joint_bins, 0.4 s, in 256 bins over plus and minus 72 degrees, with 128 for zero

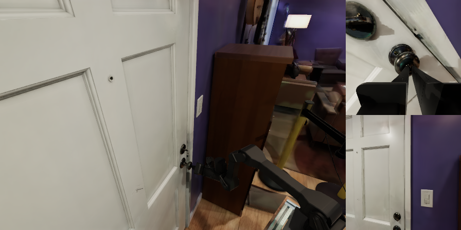R joints -16 179 87 79 -24 42, 552 -88 -182, 97 14 -21, -6 -69 -72, 3. Camera 125 483 612, 61 -60 -52, -71 -70 -3

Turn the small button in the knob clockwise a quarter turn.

128 128 128 128 128 187 0
